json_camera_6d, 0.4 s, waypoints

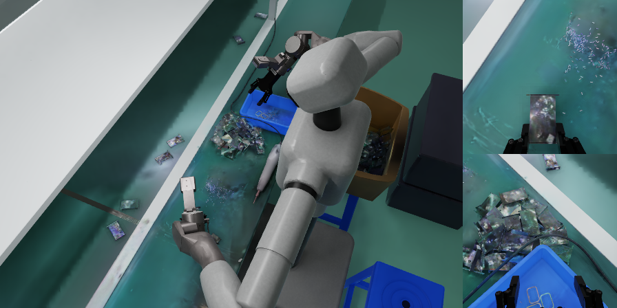R 99 -236 1528, -59 68 43, -45 -72 52, 70. L -128 224 1280, -5 7 100, 99 -12 6, 33. Camera 1236, 0 -58 -81
{"right": {"position": [0.099, -0.236, 1.528], "rotation": [-0.667, -0.118, -0.735, -0.448, -0.725, 0.523], "gripper": 0.070}, "left": {"position": [-0.128, 0.224, 1.280], "rotation": [-0.128, -0.990, 0.064, 0.990, -0.124, 0.061], "gripper": 0.033}}

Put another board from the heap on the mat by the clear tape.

{"right": {"position": [0.099, -0.235, 1.528], "rotation": [-0.667, -0.118, -0.736, -0.449, -0.724, 0.523], "gripper": 0.070}, "left": {"position": [-0.149, 0.284, 1.283], "rotation": [-0.110, -0.990, 0.091, 0.993, -0.105, 0.061], "gripper": 0.000}}
